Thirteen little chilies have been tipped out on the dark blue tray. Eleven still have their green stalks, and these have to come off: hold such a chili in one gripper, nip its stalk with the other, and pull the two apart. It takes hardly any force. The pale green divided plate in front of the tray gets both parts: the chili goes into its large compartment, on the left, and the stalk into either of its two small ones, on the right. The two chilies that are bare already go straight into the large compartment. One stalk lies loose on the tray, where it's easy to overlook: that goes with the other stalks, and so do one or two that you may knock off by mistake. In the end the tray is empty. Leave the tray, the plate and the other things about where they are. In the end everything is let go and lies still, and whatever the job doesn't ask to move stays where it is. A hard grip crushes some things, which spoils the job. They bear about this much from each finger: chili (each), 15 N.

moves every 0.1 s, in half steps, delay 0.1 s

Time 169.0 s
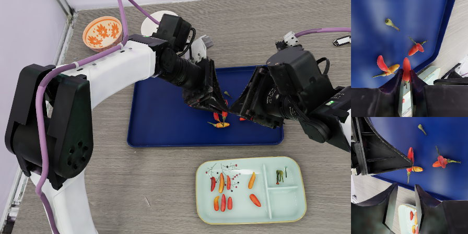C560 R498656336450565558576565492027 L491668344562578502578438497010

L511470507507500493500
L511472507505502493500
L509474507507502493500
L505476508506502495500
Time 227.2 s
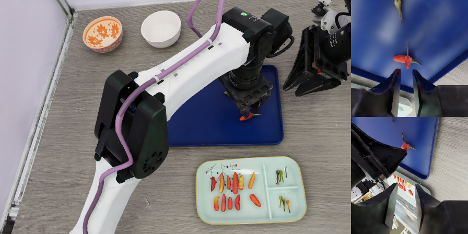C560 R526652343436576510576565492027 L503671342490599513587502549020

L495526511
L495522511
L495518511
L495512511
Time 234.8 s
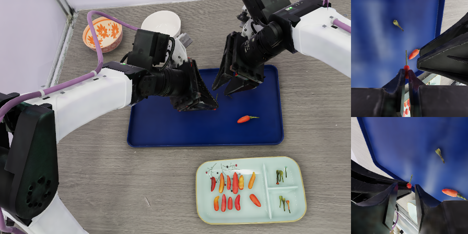C560 R489660354436576513575565492027 L486664346564572527576435494006

R499518492
R495520490
R499520492
R495522492
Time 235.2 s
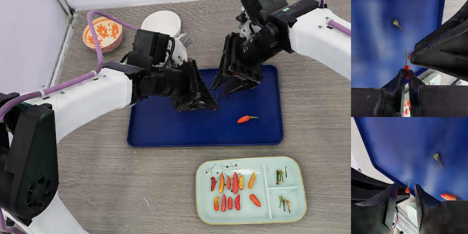C560 R488662354436576512576565492027 L486664346564572527576435494006

R491520493
R489524491
R489528491
R491526491
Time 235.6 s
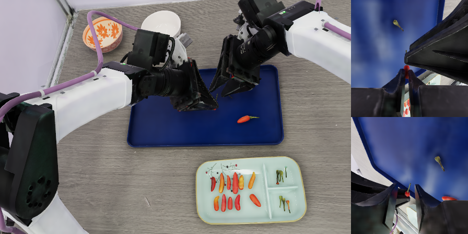C560 R487663353436576512576565493027 L486664346564572527576435494006

R495522492
R501520492
R503518492
R505518491
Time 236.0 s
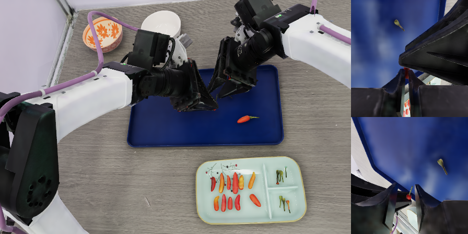C560 R486664354436576513575565493027 L486664346564572527576435494006

R505518491
R505518491
R505516491
R503512492
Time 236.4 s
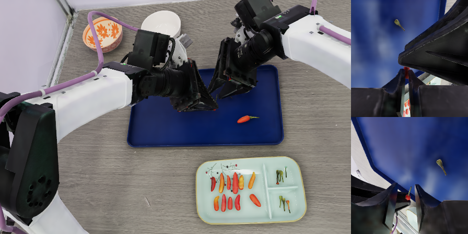C560 R486665353436576512576565492027 L486664346564572527576435494006

R502508496
hold
hold
hold
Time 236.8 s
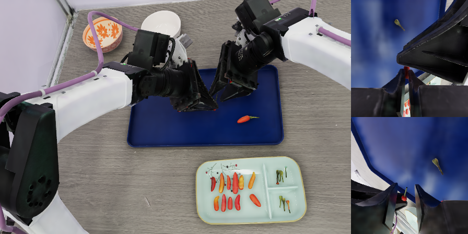C560 R486666352437577511576564491027 L486664346564572527576435494006

hold
R500498500502500500472
R500498500502500500472
R500498500502500500483
R504500500 L500496502
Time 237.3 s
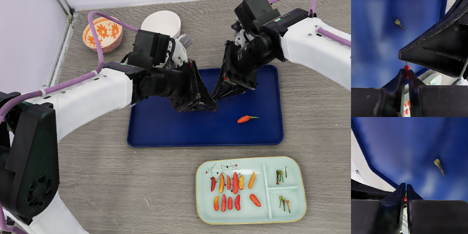C560 R486666352436576512576565491004 L485664346563573527576435495006

R504498500 L502494502
R504498500 L502494502
R504498502 L502496498
R504498502 L502496496
R505498506 L499494490
R505498508 L498494484
R505492510 L498488476
R505488512 L497482470
R527482505 L499478450
R548478501 L505476431
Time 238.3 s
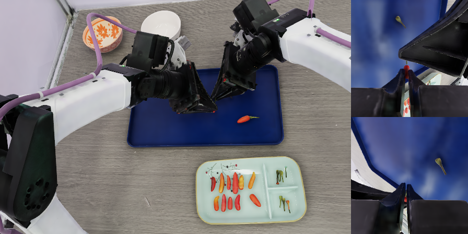C560 R485665352437577511576564492004 L485663344563572527576435495006

R572478479502500496497 L513482410499504508500
R580464460503500492497 L523486401497506514500
R567440461509498493497 L524494411496506518500
R548428457516498494497 L517504408492502525500
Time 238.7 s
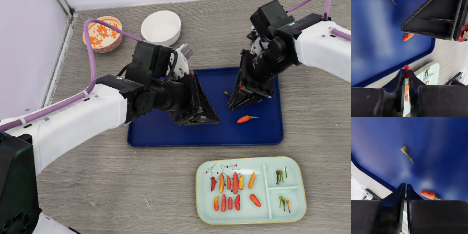C560 R498669346442581508580558487004 L488659332562574526578438492006

R543438446515498492497 L511512406491500529500
R538460438509498491497 L507514411491500527500
R534468438511500489497 L507516407491500529500
R526470439513498489497 L505516407491500529500
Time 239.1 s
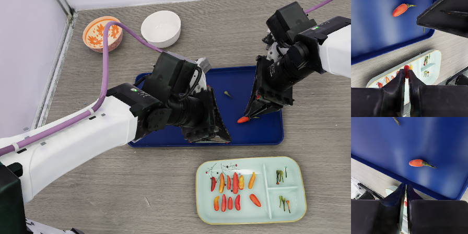C560 R504665337447584510583554488004 L492659322555580523583445492006

R522472438513498489497 L504516413491500529500
R518470436513498491497 L505514409491500529500
R518470436513500491497 L506512413493498529500
R516476440511502491497 L507506423495498527500
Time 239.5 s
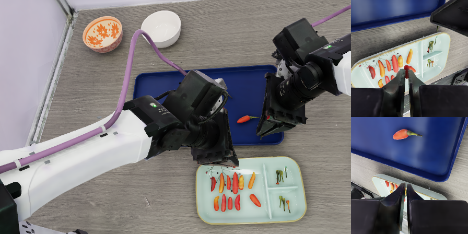C560 R510664324455589511588546490004 L495663307543589516590458492006

R516476436511502491497 L507512429497500526500
R516478436511504489497 L504522437499498526500
R516482438509504489497 L501532444499498526500
R518484436507506489497 L496548460498498520500
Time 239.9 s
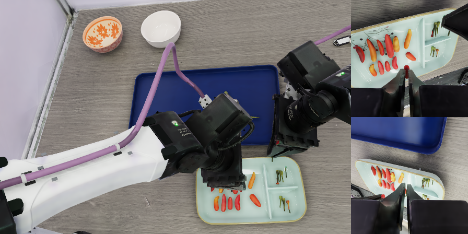C560 R514663311462591513592540493004 L497665296533593513594468490006

R519488432507506489497 L492552481499496514500
R521494432505508487497 L491548495501496508500
R516504436505508487497 L492540497503498506500
R511510447503508488497 L492528497
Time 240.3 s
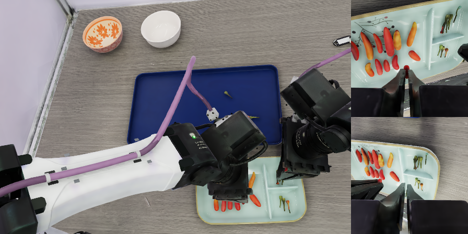C560 R516663300467593516594534494004 L497670294529595512596472492006

R511520453501508488497 L494518497
R508518463501508492497 L494514497
R502506480504508496497 L491514495
R498504496506508501497 L491516493
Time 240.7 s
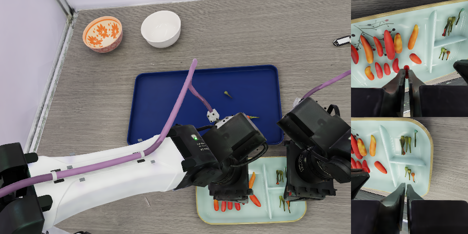C560 R519668292474595515596527493004 L497671294529595513596472492006

R491504509506506503497 L491514495
R493510511506506503497 L494508497
R491510511504504504497 L500504498
R491512509504504504497
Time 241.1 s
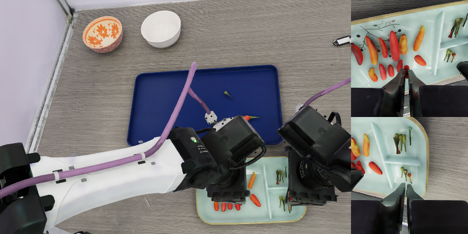C560 R519670292475595517596527492004 L496672294527595514596473492006

R491514507
R491518507
R491514507
R491508507
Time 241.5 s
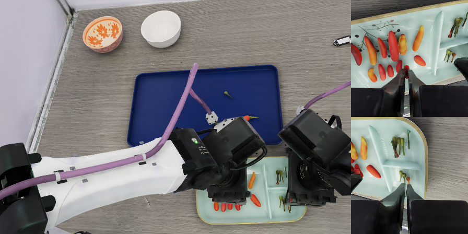C560 R519672292475595518596527492004 L496673294527595514596474492006

R490502505
R492500505
R492502503
R492502503
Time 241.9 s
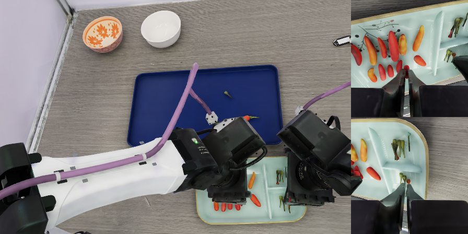C560 R519673292474595519596528492004 L496673294527595514596474492006

R494502503
R496500502
hold
R498498502
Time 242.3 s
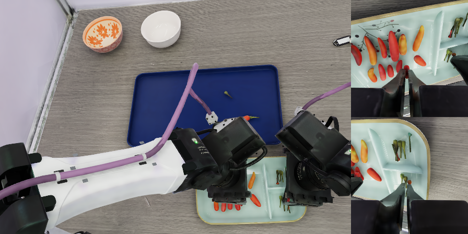C560 R518673292474595518596528491004 L496673294527595514596474492006

hold
hold
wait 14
R498498502500500500514 L500500498500500500508
R498498502500500500509 L500500498500500500508
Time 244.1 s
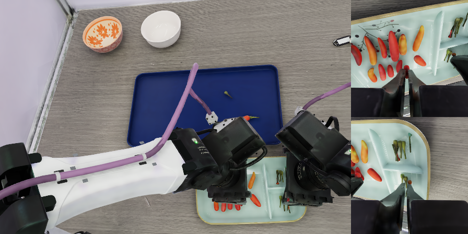C560 R518673292474595519596528491004 L496673294527595514596474492007

R498498502500500500508 L500500498500500500507
L500498498
R504476502 L500476502
R504454504 L501452506
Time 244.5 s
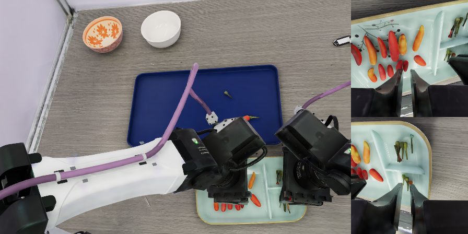C560 R518672293474595519595528491013 L496673294527595514596474492013

R516432519499500506500 L502436516502510502500
R531422529497498512500 L511422527506522501500
R541428526495496515500 L515424531508528499500
R547446534494492517500 L506444540508534501517
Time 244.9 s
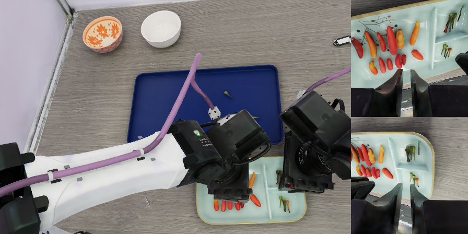C560 R520663300471593522594532488013 L498666295526596513596475486013

R545462534492486517500 L496466547507536505518
R544474538490486519500 L495480551505538508513
R547478548492486521515 L501486556505540508500
R543482548490482521515 L504484558507542505500
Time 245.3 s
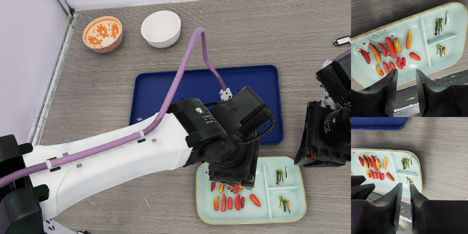C560 R527658308465591522591538487014 L497663300525596511594479473030

R538482544492482523511 L505484556507540505500
R537478547492482525500 L504484558507542505500
R537478545494482525500 L504484558507542505500
R536476543494484525500 L503484556506540503500
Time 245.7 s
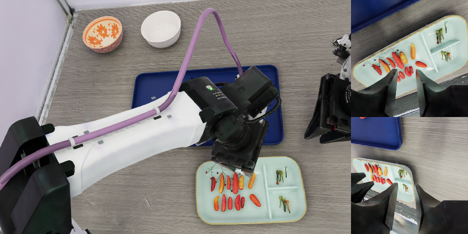C560 R535655321456588519588546488027 L499663309523597509588484455030

R537476545495484527500 L502484558506540503500
R537474545493484529500 L502484558506542503500
R534476543493484529500 L504486558506540503500
R535482545493486529500 L502486558506542503500
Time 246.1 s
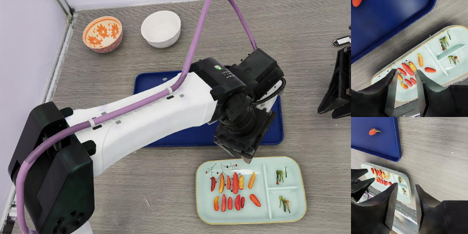C560 R543653333449584518584554489027 L500664316521597507579487440030

R534488543493486529500 L502486558507542505500
R532492539493486529500 L501486556506540503500
R518492518492488525500 L502486564507544505500
R503490494494490521500 L499488570507550507500
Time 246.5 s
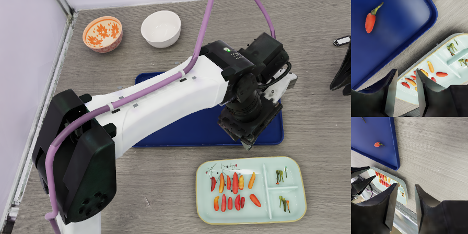C560 R550653344442580516580560491027 L501664324519598506568491427030

R490484477494492517500 L497488557505540506500
R486482477495492515500 L495494553505538506500
R488482481497494512500 L490496543505536506500
R488484483497494512500 L495496549504536504500
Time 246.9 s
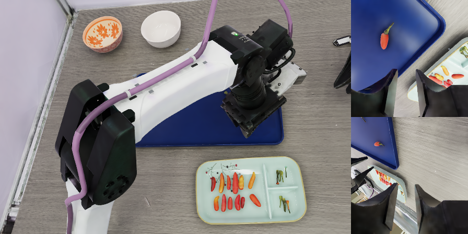C560 R550653343440579513578562491027 L502665331517598505554495416030

R491484487499496510500 L496494541504528502500
R493488491499498508500 L494494537504524502500
R495490494 L493494533504520502500
R498494498 L497494532504520502500
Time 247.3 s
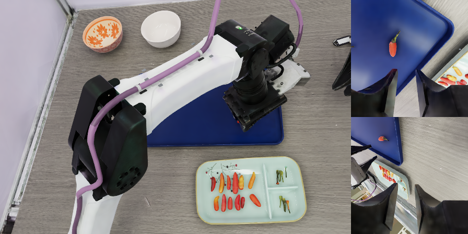C560 R548652341436576511575565492027 L502667334515599504543497410030

R500496500 L497496534504518500500
L495498535504518502500
L493496535504516502500
L495494535506516501500
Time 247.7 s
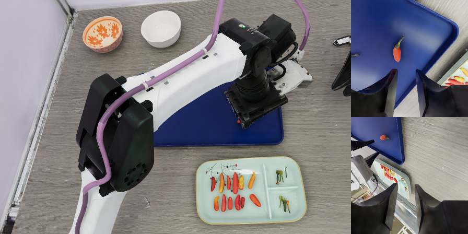C560 R548652341435575511575566491027 L502669337515599503536498407030

L495492529504512500500
L492488523504508500500
L492486521
L494484519
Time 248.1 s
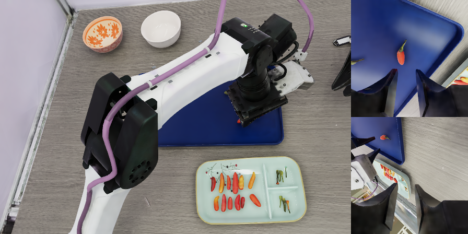C560 R548652341435575511575566491027 L502669338514599503532499405030

L494484519
L494484519
L496486517
L495492511
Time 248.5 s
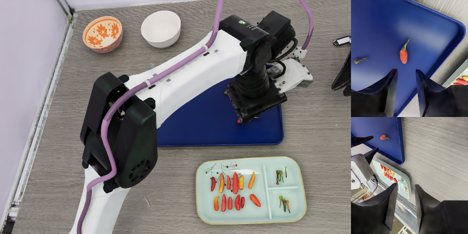C560 R548652341435575511575566492027 L502668340515599504531499405030

L498498502
hold
hold
hold
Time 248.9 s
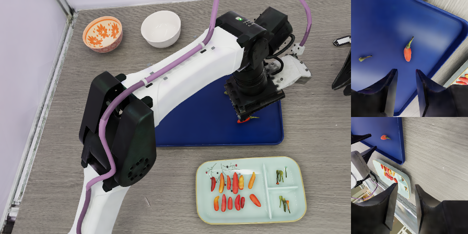C560 R548651341435575511575566492027 L501667340515599504531500405030

hold
L506514501500492500500
L510526503500486500500
L515534505500480500500
L517528504502482498500
L517522504504486496500
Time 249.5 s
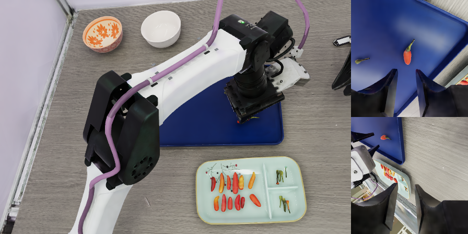C560 R548651341435575511575566492027 L501672340512599503536499407030

L517516504505490493500
L512520503504494496500
L510526499502494496500
L506530495
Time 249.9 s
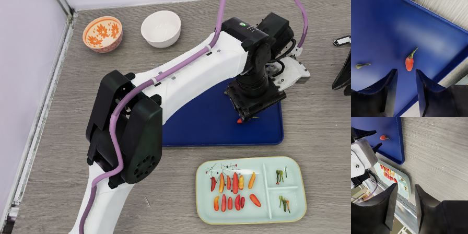C560 R548651341436576511575565492027 L503672342514599506538500407030

L503534492
L503528492
L503522494
L505516493
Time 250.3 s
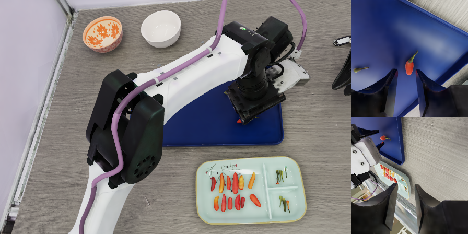C560 R548651341436576511575565492027 L503674342514599506538500408030

L503516494
L503516492
L503516492
L501514492
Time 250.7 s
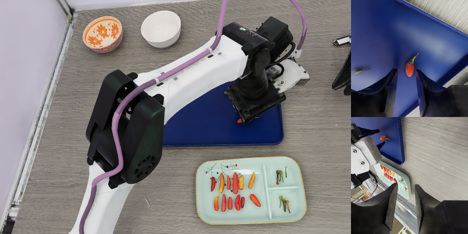C560 R548651341436576511575565492027 L503675342514599506539500408030

L502508496
L504504498
L504500500
hold
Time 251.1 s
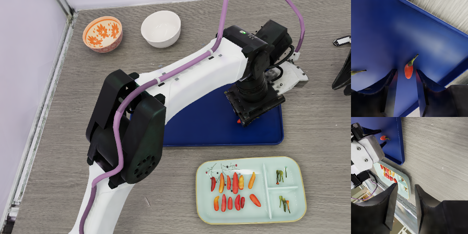C560 R548651341436576511575565492027 L502676341514599506540500408030

L502500500500500500477
L502500500500500500477
L502500500500502500484
hold
